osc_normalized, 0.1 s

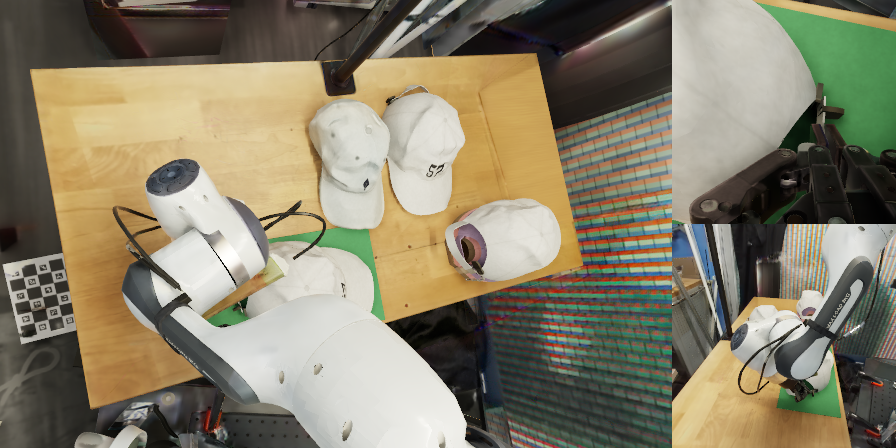R 384 146 27, -39 -44 -81, -62 77 -12, 3. Camera 383 292 886, 19 -35 -92, 15 -91 38

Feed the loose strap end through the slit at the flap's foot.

[0.000, 0.000, 0.000, 0.000, 0.000, 0.000, 1.00]
